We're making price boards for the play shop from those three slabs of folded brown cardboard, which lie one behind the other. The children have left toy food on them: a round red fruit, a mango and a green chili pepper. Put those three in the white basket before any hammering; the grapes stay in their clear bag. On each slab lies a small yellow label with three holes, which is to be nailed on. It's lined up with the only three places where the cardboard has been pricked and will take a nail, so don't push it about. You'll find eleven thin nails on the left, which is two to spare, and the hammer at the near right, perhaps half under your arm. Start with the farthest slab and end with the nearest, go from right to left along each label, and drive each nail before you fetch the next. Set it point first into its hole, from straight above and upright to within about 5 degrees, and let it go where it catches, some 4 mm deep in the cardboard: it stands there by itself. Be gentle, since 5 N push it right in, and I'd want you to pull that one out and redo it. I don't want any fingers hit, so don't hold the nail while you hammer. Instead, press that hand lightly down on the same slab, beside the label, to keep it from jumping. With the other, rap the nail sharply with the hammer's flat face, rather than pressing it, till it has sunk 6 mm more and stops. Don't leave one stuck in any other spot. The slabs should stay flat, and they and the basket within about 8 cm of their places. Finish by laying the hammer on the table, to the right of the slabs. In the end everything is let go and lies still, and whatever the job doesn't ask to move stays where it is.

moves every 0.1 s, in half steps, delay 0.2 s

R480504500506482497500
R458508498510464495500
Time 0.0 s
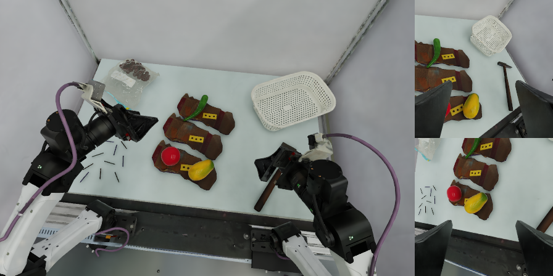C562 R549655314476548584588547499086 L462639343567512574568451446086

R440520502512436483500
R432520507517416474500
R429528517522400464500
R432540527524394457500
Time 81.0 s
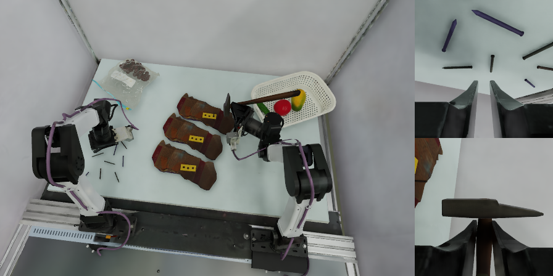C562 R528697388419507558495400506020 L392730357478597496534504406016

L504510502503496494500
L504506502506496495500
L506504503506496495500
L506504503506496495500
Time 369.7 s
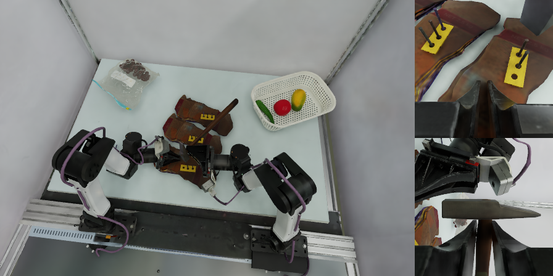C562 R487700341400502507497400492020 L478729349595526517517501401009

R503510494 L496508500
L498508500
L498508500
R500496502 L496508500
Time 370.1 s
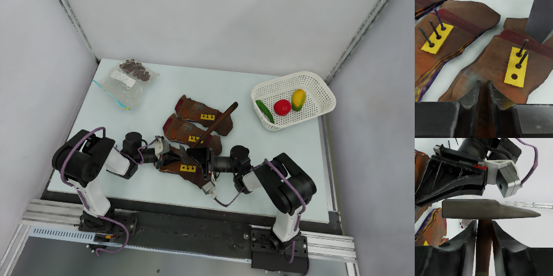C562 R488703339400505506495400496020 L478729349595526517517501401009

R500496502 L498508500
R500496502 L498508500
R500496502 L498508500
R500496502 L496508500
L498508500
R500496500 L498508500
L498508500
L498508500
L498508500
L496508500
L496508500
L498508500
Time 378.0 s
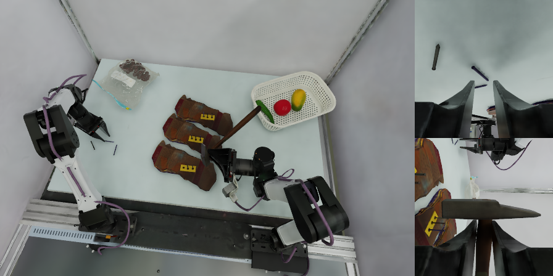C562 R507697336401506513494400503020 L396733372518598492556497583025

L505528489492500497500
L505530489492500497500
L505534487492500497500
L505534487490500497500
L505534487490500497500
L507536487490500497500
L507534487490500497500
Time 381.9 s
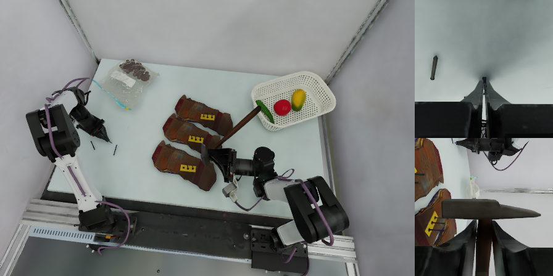C562 R507697336401506513494400503020 L397735372514599493559498580002

L576400557578576550499
L583408548575574547499
L592416535574574539499
L598414530576574534499
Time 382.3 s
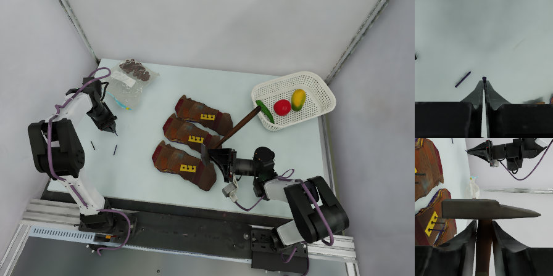C562 R507697336401506513494400503020 L409721376494597523585492553002

L605412523579576528499
L613410521581578522499
L618410512584580515499
L621410506586580511499
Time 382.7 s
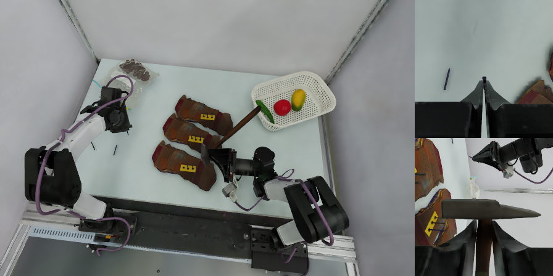C562 R507697336401506513494400503020 L426712374496585553599495516002

L626410493587582503499
L633406486586586497499
L636404476590590491499
L637400466591592487499
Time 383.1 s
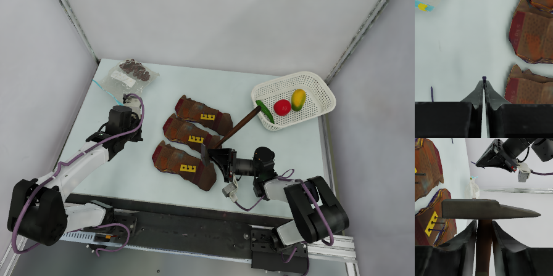C562 R507697336401506513494400503020 L442706368517565574597501476002

L638396450592596478499
L636386438594598472499
L626392431589596469499
L615400422585594467499
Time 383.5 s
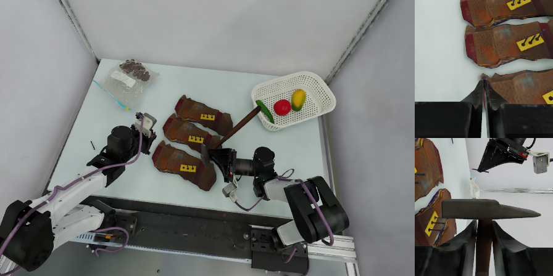C562 R507697336401506513494400503020 L458701360551539577581509441002

L598422420571586467499
L586440421559578468499
L563494445530556479499
L543540467507534489499
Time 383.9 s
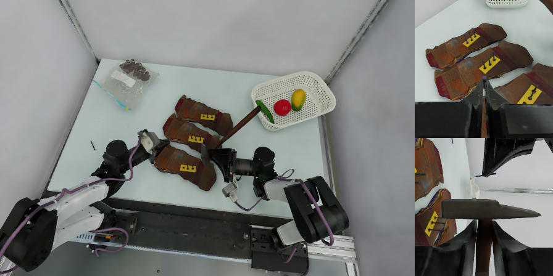C562 R507697336401506513494400503020 L472697351581512557555518418002

L537550468496524496499
L540538462494520499499
L542510457500520496499
L538500462504518496499
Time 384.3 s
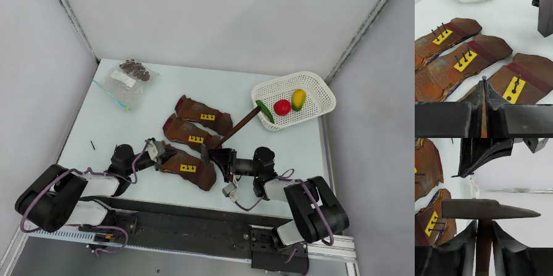C562 R507697336401506513494400503020 L477710346589515543542512410002

L524498475504512496499
L516500484504508498499
L511494489506506495499
L509490491508506495499
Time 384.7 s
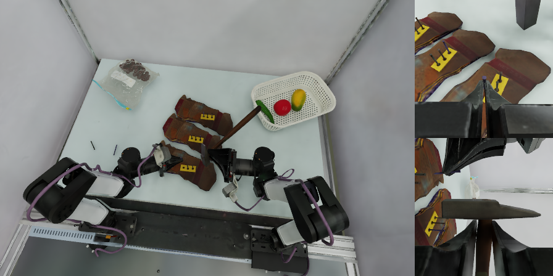C562 R507697336401506513494400503020 L482714340592518536535508407002

L509486493508506495499
L507482493509506493499
L508480495509506493499
L508480495509506493499
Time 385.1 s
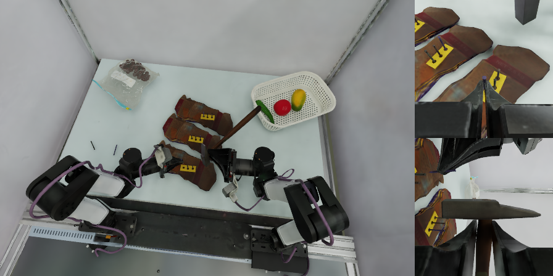C562 R507697336401506513494400503020 L482716340591520535534507406002

L508478495509504493499
L508480495510504495499
L506486495508504495499
L504488498506502497499
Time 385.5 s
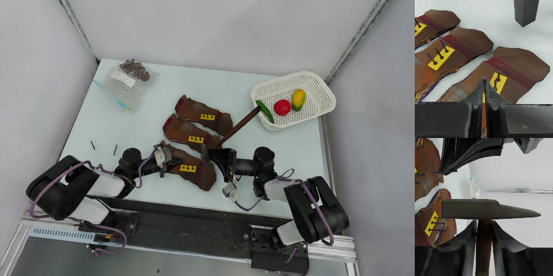C562 R507697336401506513494400503020 L482715340592518535534508406002

L502492500
hold
hold
hold
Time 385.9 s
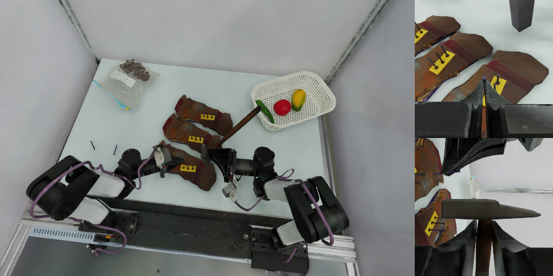C562 R507697336401506513494400503020 L483713340592516535534510406002

L502500500
L504500502502502500499
L504506502
L502510502498502500499
L500520500496502502499
L500522500494502505499
L498524500492500505499
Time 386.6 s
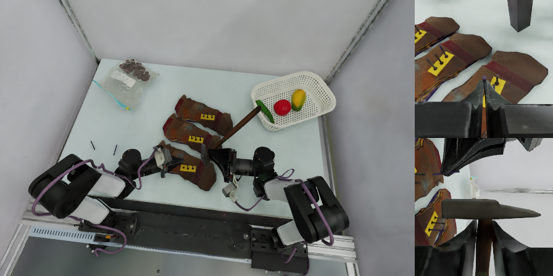C562 R507697336401506513494400503020 L483714339593516534533510406002

L498526500492500505499
L498522502492498505499
L498524500492498505499
L498522502494498505499
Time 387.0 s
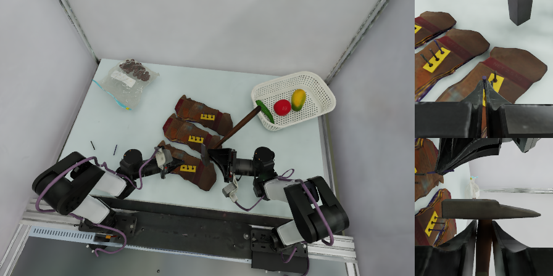C562 R507697336401506513494400503020 L483716339593518533532508406002

L496522502494498505499
L496524500492498505499
L496522500492498505499
L496522500494498505499
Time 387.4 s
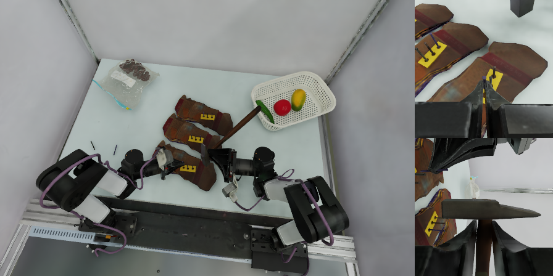C562 R507697336401506513494400503020 L483719338592521532532506405002

L496518500494498505499
L496514502
L498510502
L498510502
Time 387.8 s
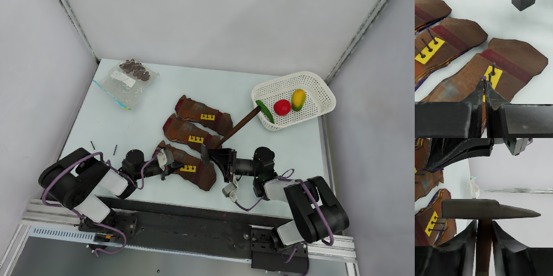C562 R507697336401506513494400503020 L483721338592522532532505405002

L498510502
L498510502
L498508502
L498504502
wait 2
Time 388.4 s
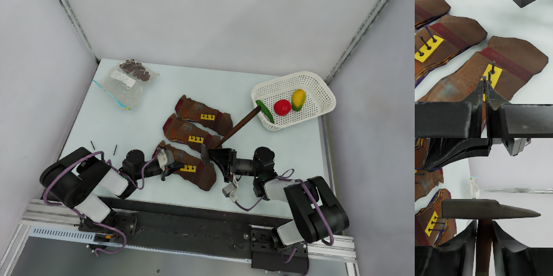C562 R507697336401506513494400503020 L483721338592523532532504405002

L498502504
L499502506
L499502506
L499502508
L499500508
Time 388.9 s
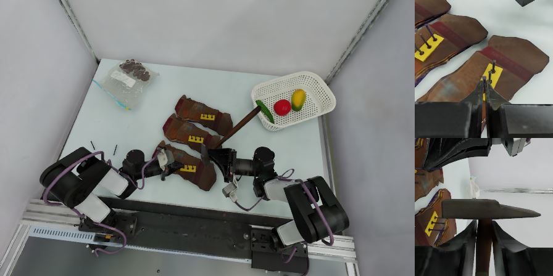C562 R507697336401506513494400503020 L483722338592524532532504405002

L501498508
L501496506
L501498506500500500499
L501500506
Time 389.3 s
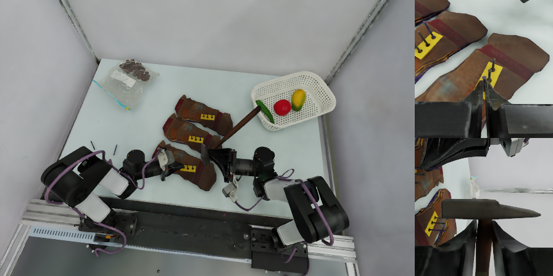C562 R507697336401506513494400503020 L482723338591525532532503405002

L500502504
L500506504498500500499
L498506502
L498508500496500502499
L500508498
L500510498
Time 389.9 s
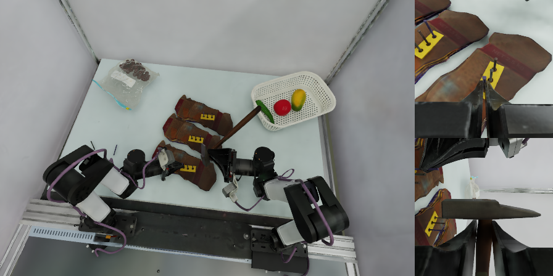C562 R507697336401506513494400503020 L482723339591525532533503405002

L500510500
L500510502496500502499
L500510500
L500506500
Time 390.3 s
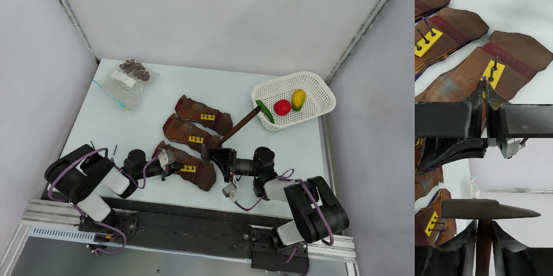C562 R507697336401506513494400503020 L482725339591526532533502406002

L500506502
L500504502
hold
L500500500
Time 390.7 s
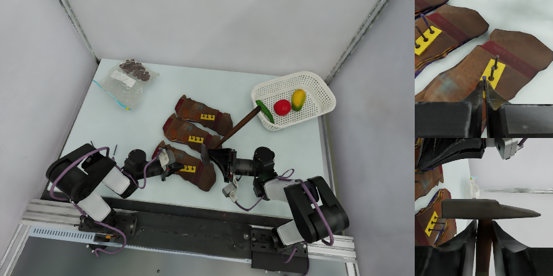C562 R507697336401506513494400503020 L482725339591527532533502405002

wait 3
L500500500500500500529
L500500500500500500529
L500500500500500500525
hold
L502494502
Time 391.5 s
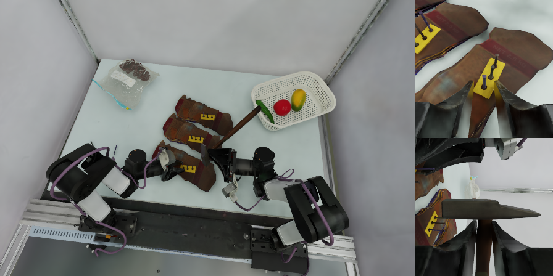C562 R507697336401506513494400503020 L482726338591528532533501405029

L502494502
L502494502
L498486502506500497500
L494480503508500495500
L488466501511500493500
L484456500515500490500
L481446496519502490500
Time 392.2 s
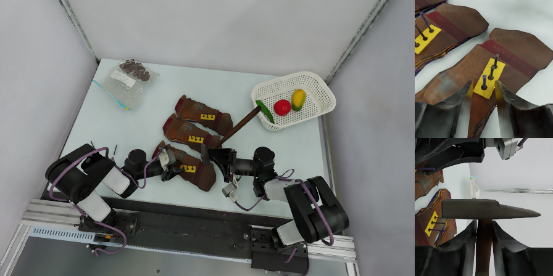C562 R507697336401506513494400503020 L482724339591526533533502406030

L481446490521504490500
L486460485515506492500
L490476483510506497500
R480498504 L491488491506510499500
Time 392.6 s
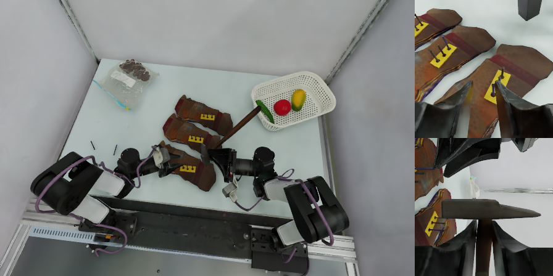C562 R507697336401506513494400503020 L480715341592517536534510407030

R459498508502498498490 L490492499506512499500
R441498512502496498490 L487510513500518504500
R432492519 L490522521499524508500
R434488525504498500490 L493538525493528511493
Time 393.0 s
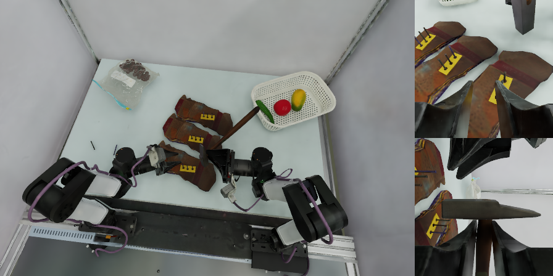C562 R502698335401508510493400504020 L478711342593512534532515406030

R436488527 L492550519489530513493
R436488527502498500490 L493560511486532516487
R438490524 L493562507484532516492
R446494524502500500490 L492562499481528514488
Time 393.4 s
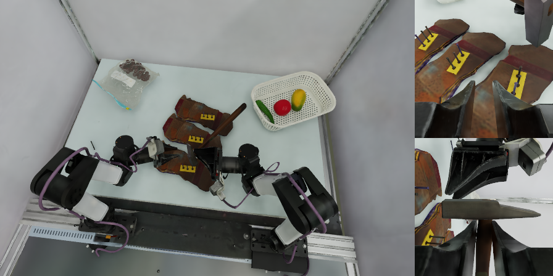C562 R493698337401508507492400502020 L477714349595516526524515404023

R454498519502500500490 L491566491477526514493
R465506516 L492566481477520510495
R475508515 L494562479477516508500
R485510514 L493556473478512504500
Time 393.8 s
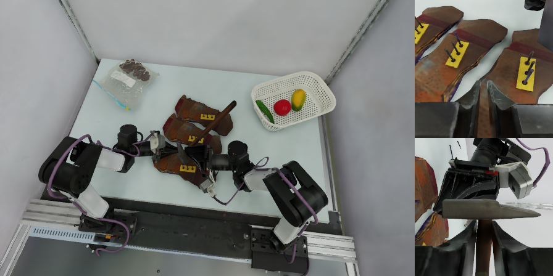C562 R486699339401509505491400502020 L476720353596523516513512402009

R489506511506502503490 L495546474480508504500
R491490511509502507490 L496534478486506501500
R491478509511500507490 L498524484488504501500
R491472507511500509490 L499518486490504499500
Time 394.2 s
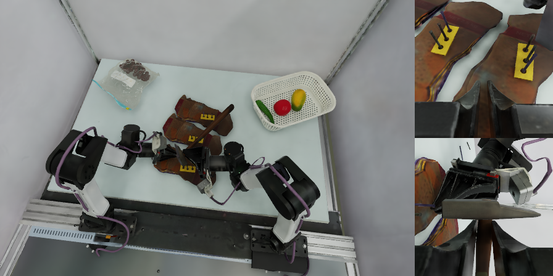C562 R484705340401513505488401506020 L475728352595528510510505401009

R491472507511500507490 L499512488492504499500
R491472507511500507490 L499510488492504499500
R491476507509500507490 L499510488494504499500
R493476507509500505490 L499510488494504499500
